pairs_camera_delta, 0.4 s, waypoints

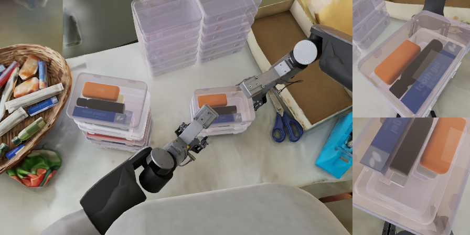R 202 -52 937, -49 44 76, -49 -85 18, 53. L 59 46 904, 40 -26 88, 73 67 -13, 53. Camera 897, 0 -33 -94

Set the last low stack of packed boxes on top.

R: position x=-8 y=+4 z=-2 rotation rx=-0.3 ry=-0.9 rz=-0.3 grip=-15 | L: position x=+6 y=-3 z=-4 rotation rx=+0.5 ry=+1.2 rz=+0.1 grip=-15
